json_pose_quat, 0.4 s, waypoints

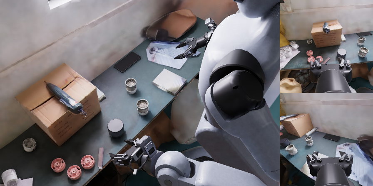R 297 -334 189, 79 20 -58, 24 -97 -1, 90. L 309 282 195, 76 -29 -58, -36 -93 0, 74. Camera 36 691 1018, 28 -62 -74, -91 -41 0
{"right": {"position": [0.297, -0.334, 0.189], "rotation": [0.059, -0.882, -0.103, -0.455], "gripper": 0.090}, "left": {"position": [0.309, 0.282, 0.195], "rotation": [0.084, 0.873, -0.165, 0.452], "gripper": 0.074}}

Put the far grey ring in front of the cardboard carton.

{"left": {"position": [0.321, 0.129, 0.157], "rotation": [0.151, 0.844, -0.307, 0.413]}}
